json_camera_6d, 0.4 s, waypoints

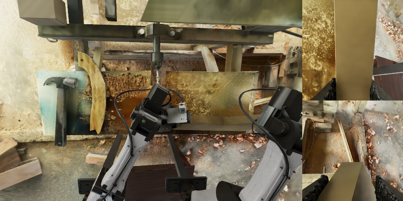R 456 73 564, 69 8 72, -6 100 -4, 52. L 107 83 630, 70 26 66, -1 94 -35, 34. Camera 708, 3 19 -98
{"right": {"position": [0.456, 0.073, 0.564], "rotation": [0.719, 0.017, -0.695, -0.064, 0.997, -0.042], "gripper": 0.052}, "left": {"position": [0.107, 0.083, 0.630], "rotation": [0.711, -0.237, -0.662, -0.013, 0.937, -0.348], "gripper": 0.034}}

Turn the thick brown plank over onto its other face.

{"right": {"position": [0.439, 0.066, 0.563], "rotation": [0.733, -0.008, -0.681, -0.026, 0.999, -0.040], "gripper": 0.029}, "left": {"position": [0.114, 0.086, 0.632], "rotation": [0.706, -0.242, -0.665, -0.020, 0.933, -0.360], "gripper": 0.020}}
